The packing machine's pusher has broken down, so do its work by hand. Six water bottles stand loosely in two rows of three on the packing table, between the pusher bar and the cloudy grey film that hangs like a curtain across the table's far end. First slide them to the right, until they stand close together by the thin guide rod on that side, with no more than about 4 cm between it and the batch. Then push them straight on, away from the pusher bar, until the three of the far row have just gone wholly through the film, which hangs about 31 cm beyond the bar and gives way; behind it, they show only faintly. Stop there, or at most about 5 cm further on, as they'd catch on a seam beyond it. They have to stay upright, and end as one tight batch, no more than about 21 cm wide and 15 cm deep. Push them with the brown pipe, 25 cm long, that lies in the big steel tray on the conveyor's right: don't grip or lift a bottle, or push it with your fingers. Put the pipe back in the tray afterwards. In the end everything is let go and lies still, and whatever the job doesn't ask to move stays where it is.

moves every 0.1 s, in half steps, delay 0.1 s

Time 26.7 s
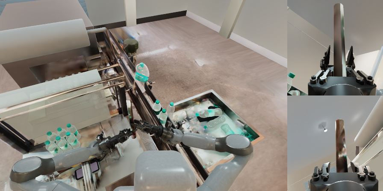C547 R477684372410458508483552583057e616675328 L488695368586457528504451413029e367677299

hold
hold
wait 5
R541518500e520512479
R613554495e558534440
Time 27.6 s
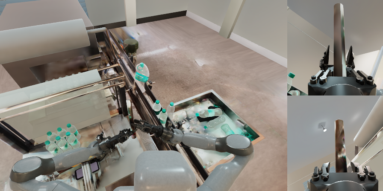C547 R479685372409459507483552584057e619676325 L488695368586457528504451413029e367677299

R637566498e567542425
R586540510498506502500e540526453
R527510507
hold
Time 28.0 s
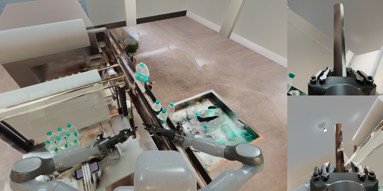C547 R497693371409459508483552584057e626680317 L488695368586457528504451413029e367677299

hold
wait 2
L497506504500498502490e500498498
L489518514498498508490e501494496
L476536528497496516490e501486494
